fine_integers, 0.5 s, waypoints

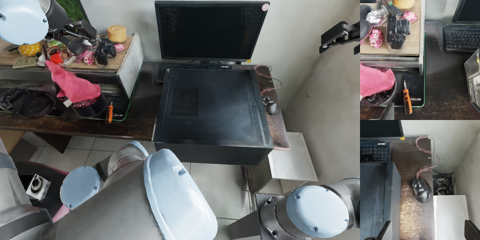R 376 -381 430, 46 1 -89, -1 -100 -2, 88. L 380 371 436, 49 0 -87, 1 -100 1, 88. Camera -111 -1 748, 57 9 -82, 10 -99 -4
37577,-38089,43024,-30387,198,-7442,8760,38031,37081,43613,30338,145,8020,8760

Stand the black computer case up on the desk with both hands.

49562,-29632,33757,-28697,268,-3119,8760,49287,22547,33769,28671,427,3500,8760
